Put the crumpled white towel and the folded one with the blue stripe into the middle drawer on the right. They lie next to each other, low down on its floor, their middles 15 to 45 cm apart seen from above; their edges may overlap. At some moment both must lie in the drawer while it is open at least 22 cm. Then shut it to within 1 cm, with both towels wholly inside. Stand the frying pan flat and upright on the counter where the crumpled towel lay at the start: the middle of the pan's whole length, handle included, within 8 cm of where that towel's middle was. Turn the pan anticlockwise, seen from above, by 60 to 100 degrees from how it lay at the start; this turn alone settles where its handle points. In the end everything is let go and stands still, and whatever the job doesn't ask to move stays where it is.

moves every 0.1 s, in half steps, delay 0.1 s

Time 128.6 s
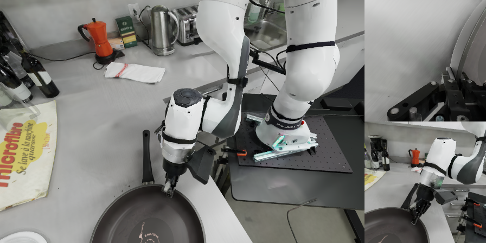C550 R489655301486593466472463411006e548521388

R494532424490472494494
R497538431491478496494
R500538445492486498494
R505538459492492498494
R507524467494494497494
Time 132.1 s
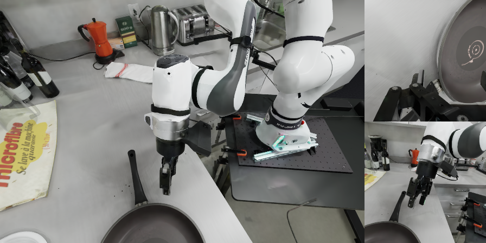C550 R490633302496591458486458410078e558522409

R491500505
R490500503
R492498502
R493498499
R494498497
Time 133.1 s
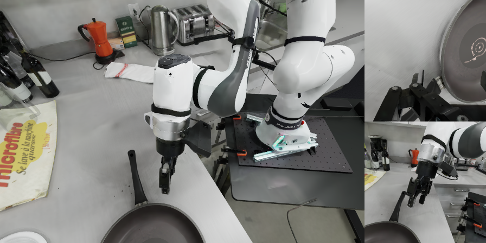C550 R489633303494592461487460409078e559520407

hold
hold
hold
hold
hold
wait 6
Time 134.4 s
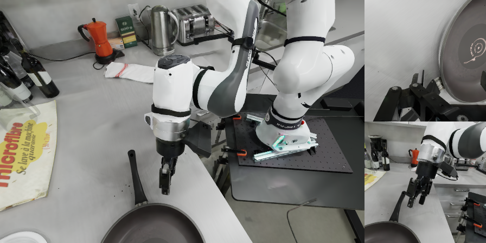C550 R490634302494591460486460410078e559520407

done
